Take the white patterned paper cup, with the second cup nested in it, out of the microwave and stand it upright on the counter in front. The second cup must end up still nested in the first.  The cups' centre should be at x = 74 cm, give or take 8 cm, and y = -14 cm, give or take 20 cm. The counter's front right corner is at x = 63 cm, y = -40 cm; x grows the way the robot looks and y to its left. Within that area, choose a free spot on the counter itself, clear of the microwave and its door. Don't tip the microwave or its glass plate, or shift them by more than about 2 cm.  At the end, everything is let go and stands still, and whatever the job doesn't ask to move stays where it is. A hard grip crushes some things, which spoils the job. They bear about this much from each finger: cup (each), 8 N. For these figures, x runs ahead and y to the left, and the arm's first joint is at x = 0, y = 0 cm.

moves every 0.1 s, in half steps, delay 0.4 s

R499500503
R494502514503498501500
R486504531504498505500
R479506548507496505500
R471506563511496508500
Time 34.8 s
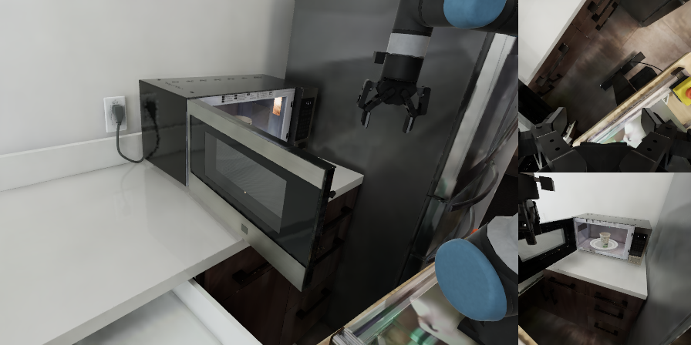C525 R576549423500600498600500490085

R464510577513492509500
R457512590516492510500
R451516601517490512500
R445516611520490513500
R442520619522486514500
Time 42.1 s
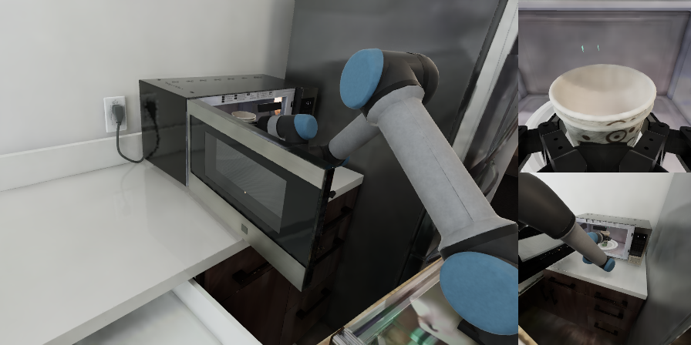C525 R491586529430527566569500572076

R509482496
R503486501
R503486501
R503486501
R503488501
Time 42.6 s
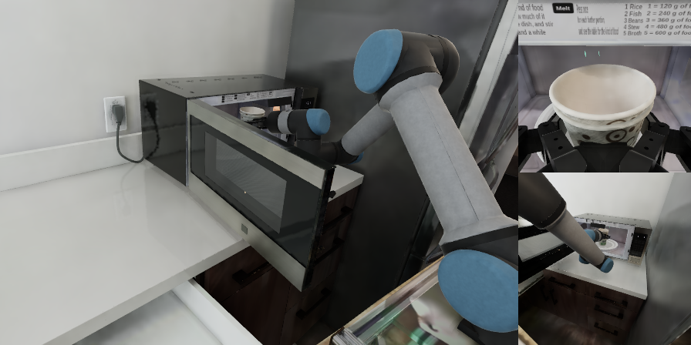C525 R498580522430527566569500572076

R503490501
R502494499
hold
hold
hold
hold
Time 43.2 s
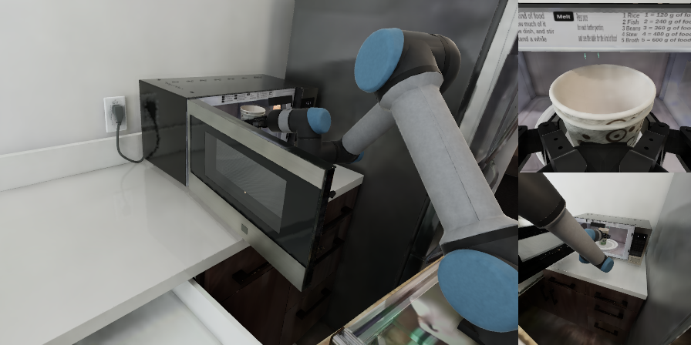C525 R498578523430526567569500572076

R519520498
R568570485
R627624463
R662652440
R653636426
R607594437
R551548467
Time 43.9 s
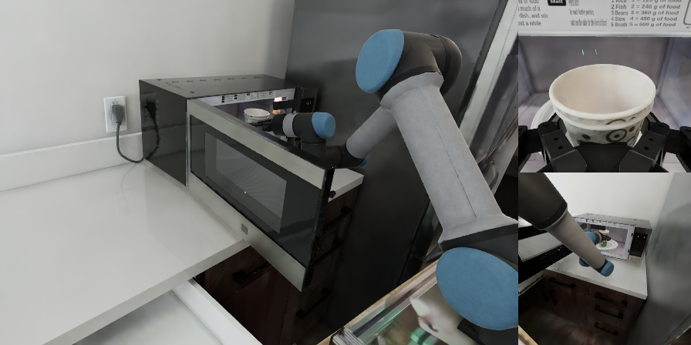C525 R505584521430526567569500572076

R514520491
R500512500
R500512500
R500508500
hold
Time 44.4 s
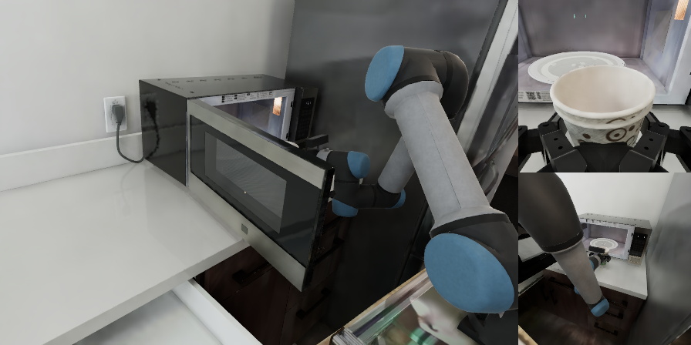C525 R530604509430525567569499572076

hold
hold
hold
hold
R500502500
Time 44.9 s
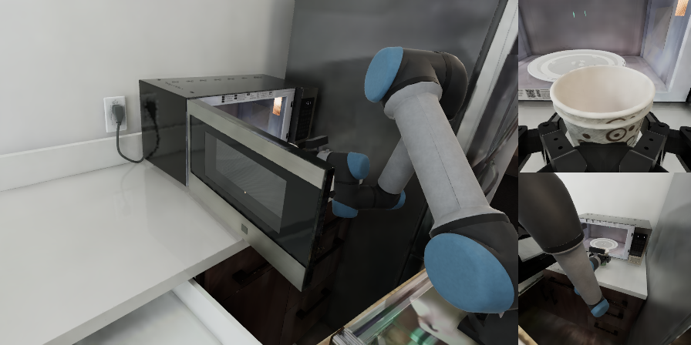C525 R530606509430526567569500572076

R500506500
R500508500
R500506500
R500504500
R500504500
R500504500
R500504500
R500504500
R500504500
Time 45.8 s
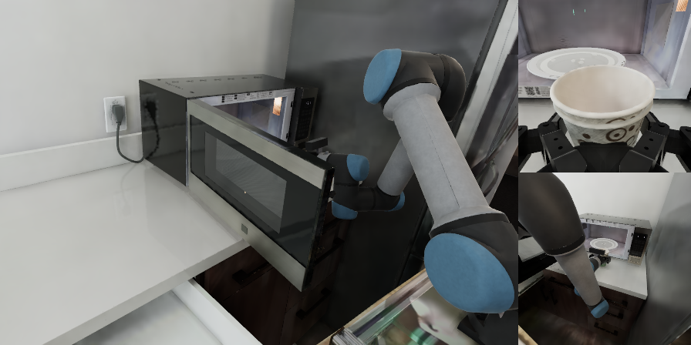C525 R530607509430526567569500572076

R500504500
R500504500
R500504500
hold
hold
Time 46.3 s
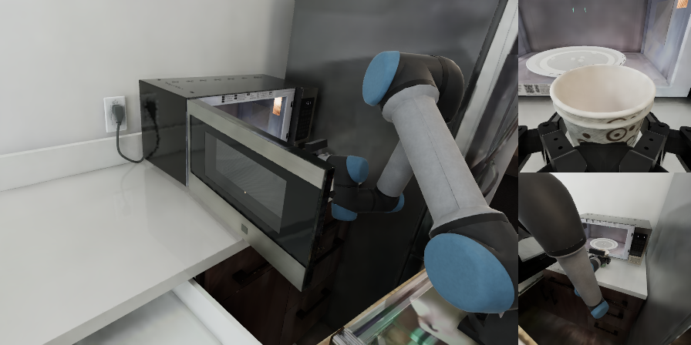C525 R530608509430526567569500572076

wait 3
R500502500500500500509
R500504500500500500509
R506504495500500500509
R512500488
R524486475
